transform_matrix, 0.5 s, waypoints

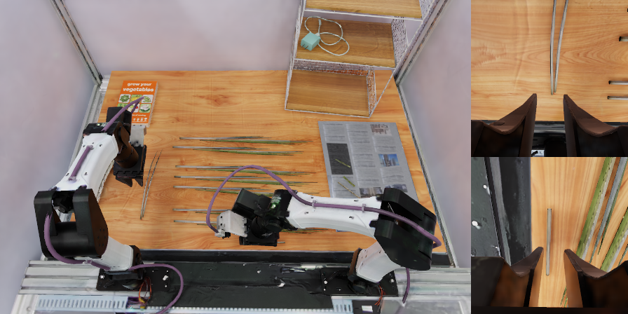R 108 -49 37, 0 26 -97, 100 4 1, 21. L 253 321 94, 16 1 -99, 0 -100 -1, 23. Camera -168 8 960, 50 2 -86, 2 -100 -2
right matrix: -0.038 0.999 -0.002 0.108 0.966 0.038 0.256 -0.049 0.256 0.007 -0.967 0.037; gripper: 0.021
left matrix: 0.988 0.001 0.156 0.253 -0.001 -1.000 0.010 0.321 0.156 -0.010 -0.988 0.094; gripper: 0.023

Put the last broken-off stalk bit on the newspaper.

right matrix: -0.023 1.000 0.019 0.106 0.972 0.018 0.236 -0.054 0.235 0.023 -0.972 0.032
left matrix: 0.988 0.003 0.155 0.253 0.001 -1.000 0.010 0.321 0.155 -0.009 -0.988 0.094; gripper: 0.024
